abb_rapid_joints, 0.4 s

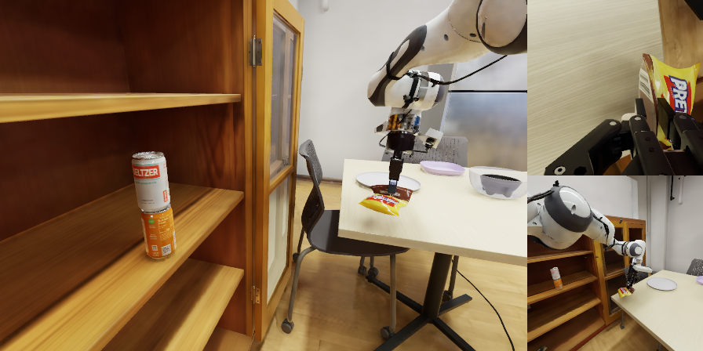R joints -7 59 -23 -63 28 99 -75, 656 -206 111, -22 25 -94, -62 71 33, 17. Camera 100 398 385, 90 -31 -30, -33 -94 0
MoveAbsJ [-7.1,59.4,-22.9,-62.6,28.0,99.3,-75.0], vmax, fine, tool0;
g_MoveTo 17.1;

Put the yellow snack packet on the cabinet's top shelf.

MoveAbsJ [-7.3,59.5,-22.8,-62.6,28.0,99.6,-75.0], vmax, fine, tool0;
g_MoveTo 16.7;
